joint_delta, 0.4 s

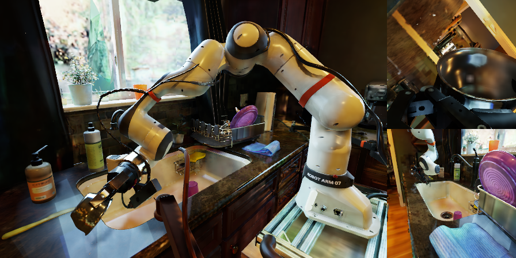R joints 18 46 30 -106 86 121 -108, 318 623 95, -47 87 -13, -67 -26 69, 84. Camera -134 709 395, 70 -67 -25, -69 -73 0

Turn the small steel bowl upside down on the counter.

R491592498564481438075460
